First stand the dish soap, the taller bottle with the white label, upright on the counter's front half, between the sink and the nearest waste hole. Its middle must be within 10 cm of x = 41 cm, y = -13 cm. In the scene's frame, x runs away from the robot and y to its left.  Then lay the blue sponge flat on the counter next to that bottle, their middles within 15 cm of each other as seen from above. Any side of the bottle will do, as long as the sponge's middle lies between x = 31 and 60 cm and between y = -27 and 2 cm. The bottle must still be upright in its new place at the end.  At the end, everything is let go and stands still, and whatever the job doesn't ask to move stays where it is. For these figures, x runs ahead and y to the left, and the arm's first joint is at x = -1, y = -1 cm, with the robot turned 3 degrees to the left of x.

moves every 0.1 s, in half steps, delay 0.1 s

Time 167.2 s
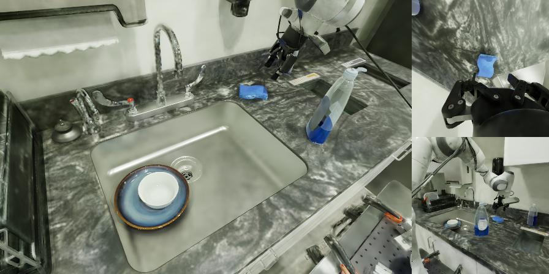C545 R569601435467594500505501400088e626492331

R484518523496476500500
R484518522496478500500
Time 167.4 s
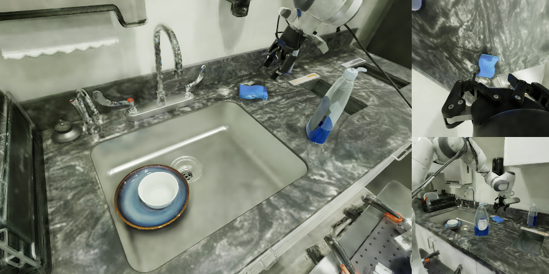C545 R569602437466594498510501400088e625494333

R486514518496482500500
R486512512497486501500
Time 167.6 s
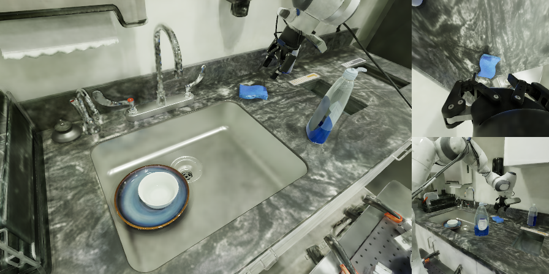C545 R569602438467594497512501401088e625495334

R486510507497488501500
R486510503498488499500
